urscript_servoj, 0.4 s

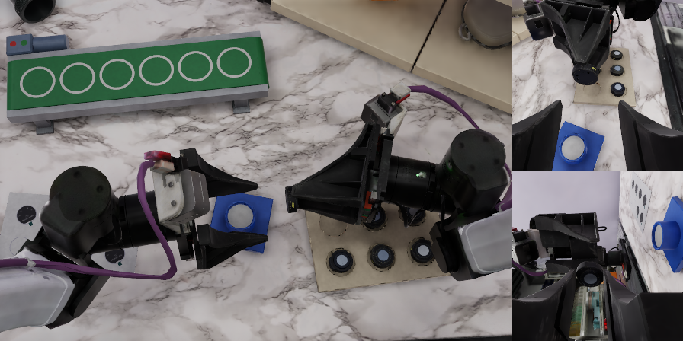R joints 18 113 31 78 -62 88, 273 -41 124, 18 98 -3, -4 -2 -100, 29. L joints -30 93 22 69 47 1, 246 19 128, 21 -98 -4, -98 -21 2, 56. Camera 23 18 853, 35 0 -94, 3 -100 1
servoj([0.3073, 1.9714, 0.5433, 1.3545, -1.0826, 1.5336]) # right
rq_move(167) # right
servoj([-0.5283, 1.6243, 0.3758, 1.2016, 0.8256, 0.0095]) # left
rq_move(88) # left

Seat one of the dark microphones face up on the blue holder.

servoj([0.3197, 1.9664, 0.5469, 1.3902, -1.0897, 1.5522]) # right
rq_move(201) # right
servoj([-0.5288, 1.6313, 0.4073, 1.2284, 0.8468, -0.0119]) # left
